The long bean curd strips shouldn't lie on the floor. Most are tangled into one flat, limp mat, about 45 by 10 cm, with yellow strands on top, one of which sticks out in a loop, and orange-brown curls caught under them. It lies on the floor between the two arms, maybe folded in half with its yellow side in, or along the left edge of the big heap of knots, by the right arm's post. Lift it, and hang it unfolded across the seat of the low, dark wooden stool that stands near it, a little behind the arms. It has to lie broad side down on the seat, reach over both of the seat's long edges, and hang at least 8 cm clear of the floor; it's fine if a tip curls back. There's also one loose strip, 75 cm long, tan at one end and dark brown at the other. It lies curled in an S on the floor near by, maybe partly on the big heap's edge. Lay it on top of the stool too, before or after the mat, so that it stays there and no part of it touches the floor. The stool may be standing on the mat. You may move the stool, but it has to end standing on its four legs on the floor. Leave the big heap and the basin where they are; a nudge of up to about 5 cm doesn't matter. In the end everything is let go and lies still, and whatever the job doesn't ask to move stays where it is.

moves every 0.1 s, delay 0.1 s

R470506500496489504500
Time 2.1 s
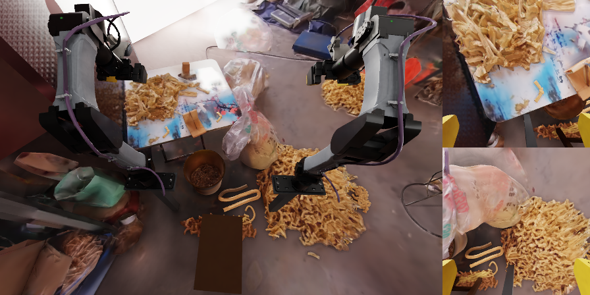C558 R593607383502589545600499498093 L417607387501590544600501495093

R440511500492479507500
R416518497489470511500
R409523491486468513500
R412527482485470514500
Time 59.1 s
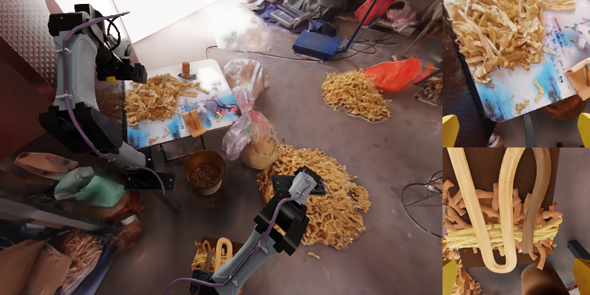C558 R493696229491600500402491516092 L417607387501590544600501495093

R507479508502500498500
R506488507502500498500
R504488505
R503488504
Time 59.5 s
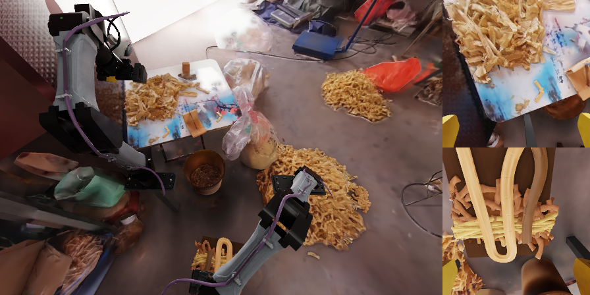C558 R494691230492600501402492515093 L417607387501590544600501495093

R502488503
R501489501
R500492501
R500497501
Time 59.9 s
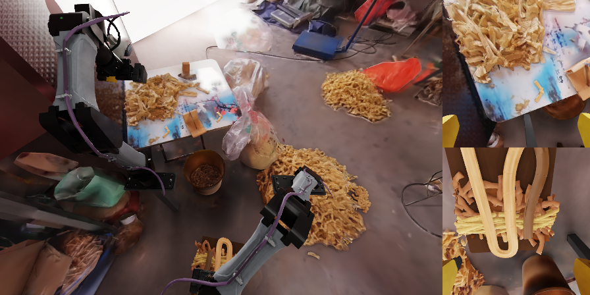C558 R494688231492600502402492515093 L417607387501590544600501495093

R501502501
R501504502
R501505502
R501505502
R502504501
R501504501
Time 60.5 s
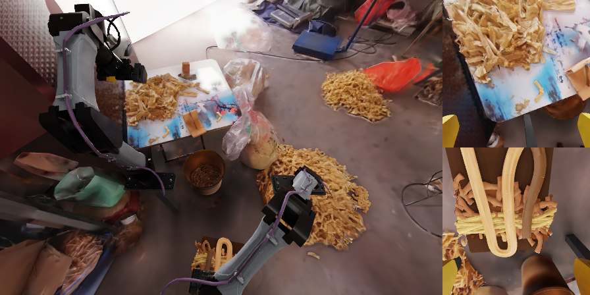C558 R494687230492600501402492515093 L417607387501590544600501495093

R500503501
R500503501
R501503500
R501503500
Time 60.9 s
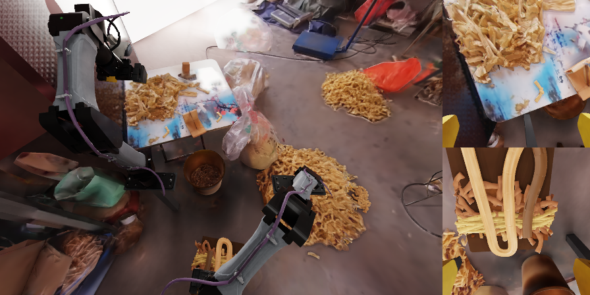C558 R494687231492600501402492515093 L417607387501590544600501495093

R500502500
R500502500
R500502500
R500502499
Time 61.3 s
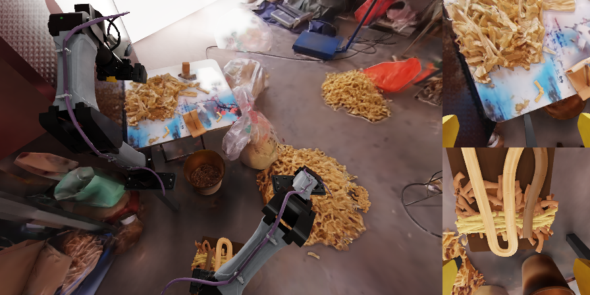C558 R495688231492600502402492515093 L417607387501590544600501495093

hold
hold
hold
hold
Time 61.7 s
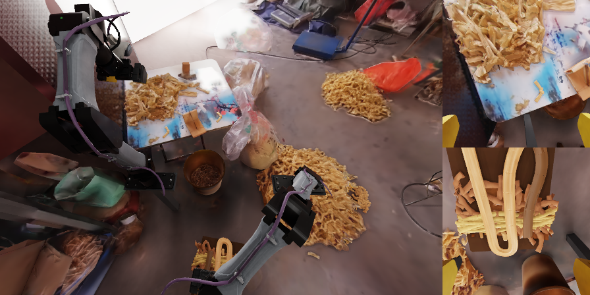C558 R495688231492600502402492515093 L417607387501590544600501495093

done
